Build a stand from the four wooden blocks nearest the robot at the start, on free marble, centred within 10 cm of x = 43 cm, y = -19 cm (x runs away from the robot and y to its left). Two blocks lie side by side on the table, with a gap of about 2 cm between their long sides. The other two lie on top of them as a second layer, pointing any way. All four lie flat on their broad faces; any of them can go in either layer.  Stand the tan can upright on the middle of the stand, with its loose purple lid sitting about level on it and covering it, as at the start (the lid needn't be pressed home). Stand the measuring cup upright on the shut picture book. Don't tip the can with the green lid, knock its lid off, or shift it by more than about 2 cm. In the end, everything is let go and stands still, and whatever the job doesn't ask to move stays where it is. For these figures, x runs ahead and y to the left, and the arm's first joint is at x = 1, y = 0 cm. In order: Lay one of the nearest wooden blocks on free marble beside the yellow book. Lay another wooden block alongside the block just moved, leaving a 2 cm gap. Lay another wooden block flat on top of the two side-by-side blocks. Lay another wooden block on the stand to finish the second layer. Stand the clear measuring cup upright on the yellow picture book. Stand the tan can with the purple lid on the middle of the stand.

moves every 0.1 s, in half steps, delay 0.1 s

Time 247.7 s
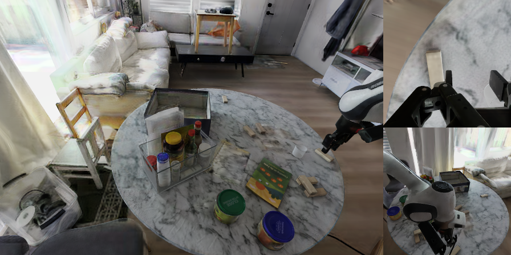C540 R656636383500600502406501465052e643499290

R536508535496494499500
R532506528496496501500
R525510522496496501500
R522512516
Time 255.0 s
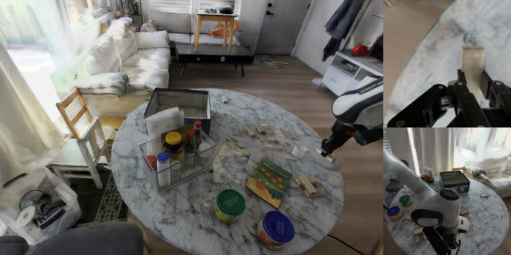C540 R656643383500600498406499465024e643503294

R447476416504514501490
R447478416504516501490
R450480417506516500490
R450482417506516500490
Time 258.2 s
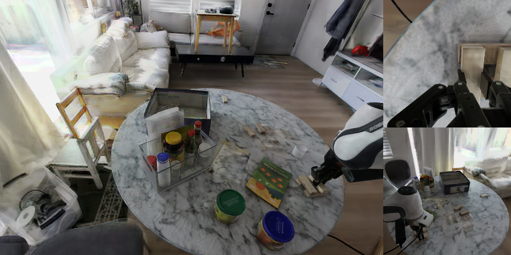C540 R633649351500600500401500486024e637493280

hold
hold
hold
R501498498500502500514
R501496498500502500509
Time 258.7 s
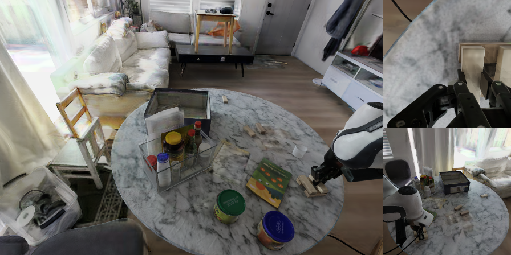C540 R633649351500600500401500486024e637493280

R501494498500502500509
R501492498
R501476498
R501460498
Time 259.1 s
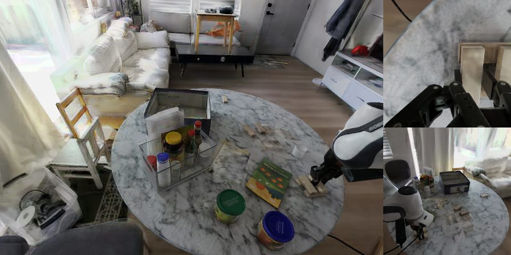C540 R633649351500600500401500486032e637493280

R501434504
R502412508
R502410529498500499513
R503416545498502499513
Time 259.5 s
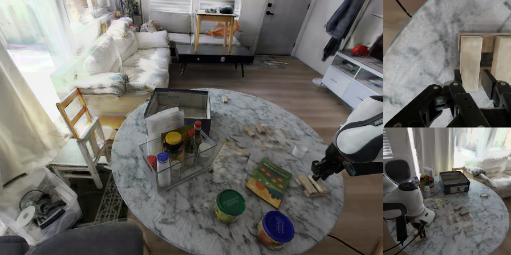C540 R633643354499600501401499486034e638492277

R504436561498502499521
R507456571495502497511
R509472579494502495520
R514486586494500495511
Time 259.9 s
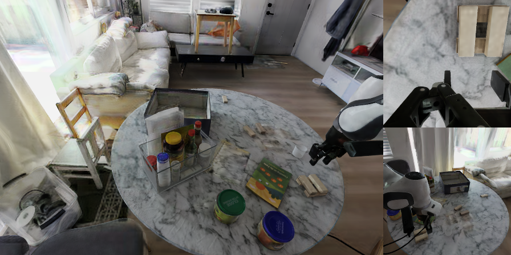C540 R632633364498600502401498486056e640491275

R515496592494500495515
R515502592494500495506
R512504565494500495505
R507506558495500497500
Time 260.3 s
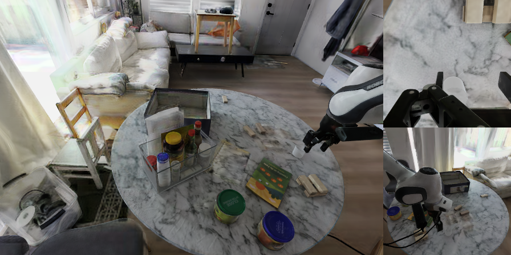C540 R633631377499600502401499487072e638494281

R505504551495500497500
R506502548
R506500540
R505506532
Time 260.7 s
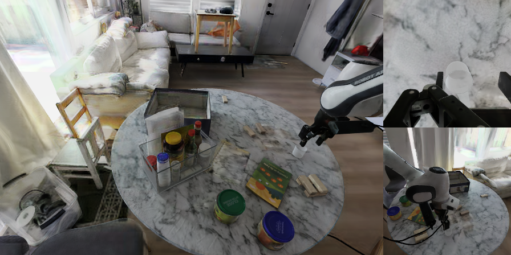C540 R633631385500600502401500487072e637498287

R506510525494500500500
R504514520494500500500
R503514516
R502514514
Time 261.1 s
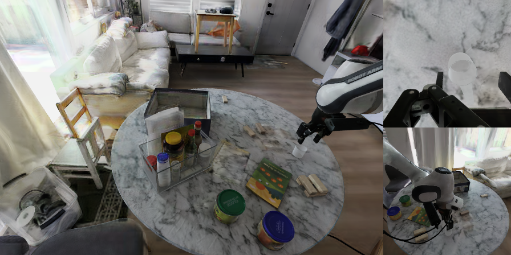C540 R634632390500600502401500487072e636500290

R502512512
R502510512
R502506508
hold
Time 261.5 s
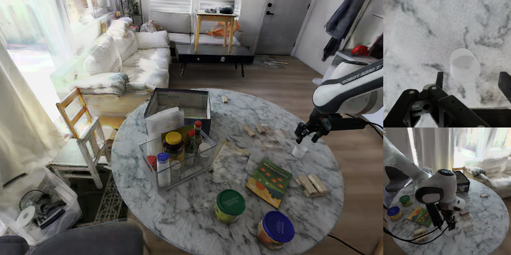C540 R634634392500600502401500487072e635502293

hold
R499498496
R499498496
hold
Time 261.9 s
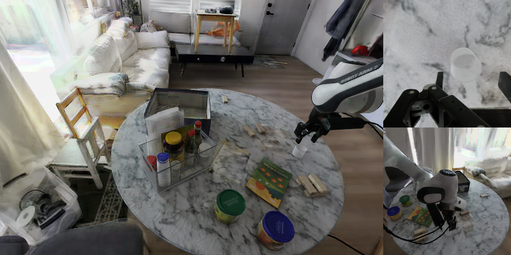C540 R634635393500600500401500487072e635503294

hold
hold
hold
R501528502
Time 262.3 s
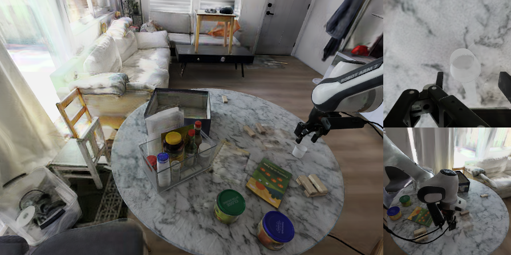C540 R634635392500600499401500487072e635503294

R501554504
R502552506
R503560511
R502558514
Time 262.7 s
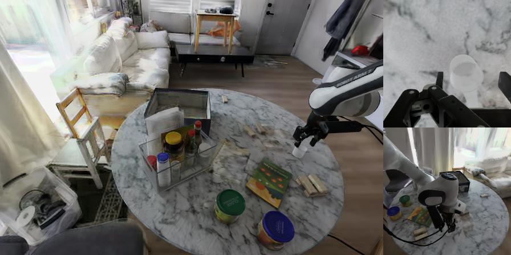C540 R634640391500600497401500487072e635505296

R500546515506500500500
R500532515506500500500
R500518515506500500500
R500508515506500500493
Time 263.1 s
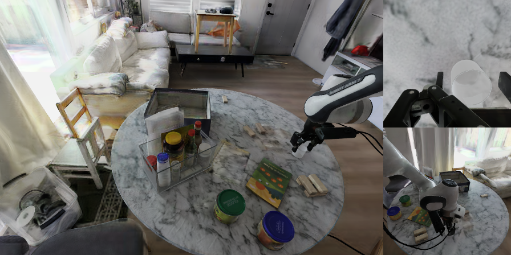C540 R634647391500600497401499487072e634509300

R500502513506500500493
R499500511506500500489
R501502510506500500495
R500502508506500500492
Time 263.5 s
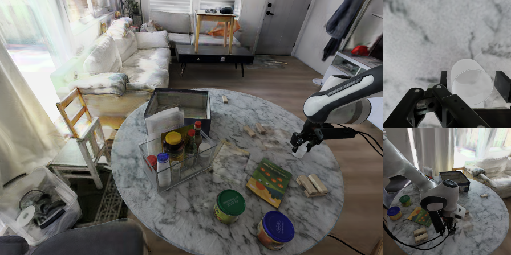C540 R634647392500600497401499487061e634509300

R502502506
R501502502504500499460
R501502498502500499460
R501502496500500500460
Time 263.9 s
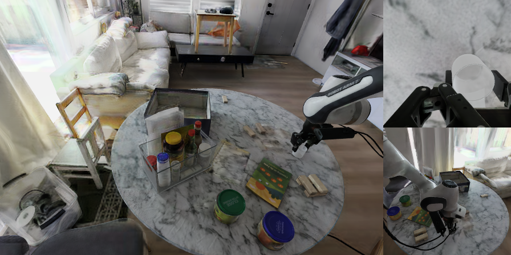C540 R634648394500600499401500487050e634510301

R500500494500500500460
R500502494500500500460
R500500494500500500460
R500500494
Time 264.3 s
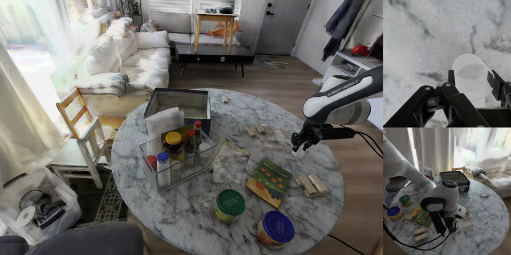C540 R634648394500600500401500487046e634510301

R500500494
R500500494
R500500494
R500474494
R500446494
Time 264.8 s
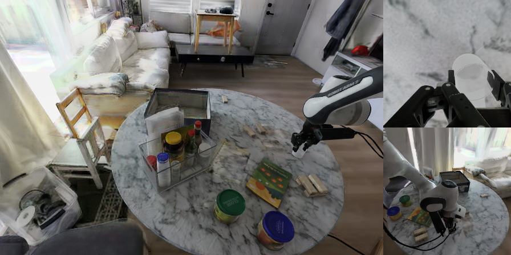C540 R634648394500600500401500487046e634509300

R500448494
R501452496
R502464493
R503474495
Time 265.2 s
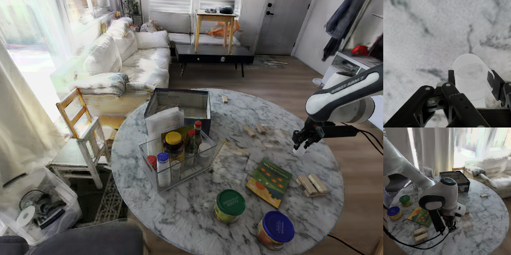C540 R634644394499600501401499487046e635507298

R505480494
R506482498
R504486501
R503492503
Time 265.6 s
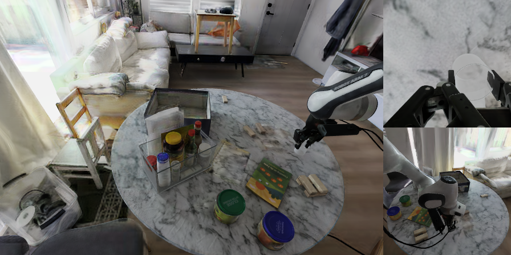C540 R634642393499600500401499487046e635506297

R501498504
R499502504
R499502504
R499502504
